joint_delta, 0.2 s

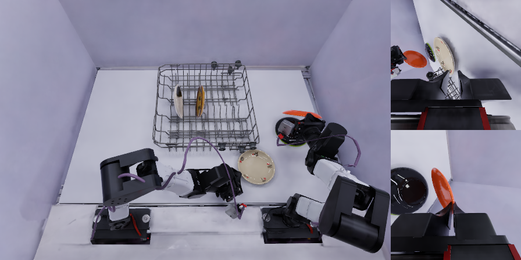R joints -23 68 19 32 -26 -94, 350 -400 161, 96 8 -27, 27 -4 96, 5. L joints -74 106 43 25 5 85, 146 -124 41, 13 -78 -61, -26 57 -78, 25. Camera -117 47 858, 50 -1 -86, -1 -100 1

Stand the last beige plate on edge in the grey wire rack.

R500500500500500499495 L502504503502501502501
